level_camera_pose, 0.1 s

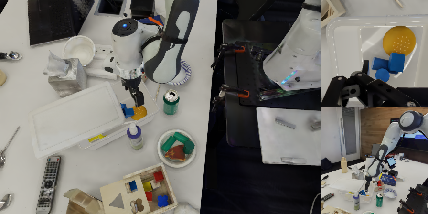R -106 790 442, -3 100 -7, 50 -4 -87, 88. Camera 894, 0 89 45, 100 0 0
R474698361497600493550496413088

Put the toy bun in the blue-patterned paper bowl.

R476707358502600494549494413088
